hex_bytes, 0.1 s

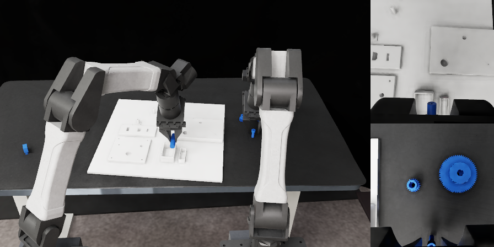R 213 748 984, 3 93 37, 100 0 -8, 29. L -38 706 887, 7 90 44, 100 -4 -9, 12. Camera 776, 0 59 81, 100 0 0

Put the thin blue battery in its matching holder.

8008008008008008009D07F585A81E7F189880FFFF
